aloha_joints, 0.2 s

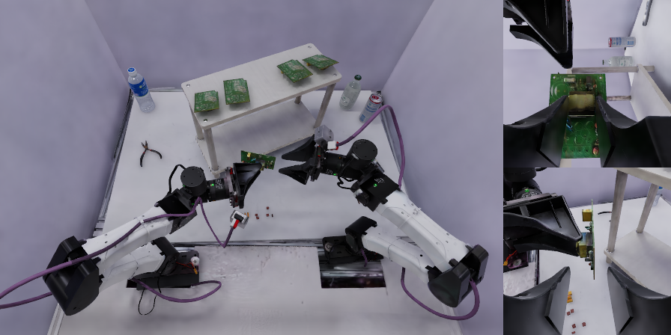R joints 29 41 35 7 -43 2, 175 -70 299, 31 95 -1, 95 -31 -1, 39. L joints -50 53 26 25 34 92, 173 5 272, 12 -99 -4, 0 4 -100, 27. Camera -204 70 941, 50 -7 -86, -10 -99 1
[-0.876, 0.930, 0.452, 0.428, 0.596, 1.608, 0.31, 0.511, 0.717, 0.607, 0.119, -0.750, 0.034, 0.45]

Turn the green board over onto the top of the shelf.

[-0.886, 0.941, 0.451, 0.447, 0.583, 1.604, 0.13, 0.511, 0.717, 0.607, 0.119, -0.750, 0.034, 0.45]
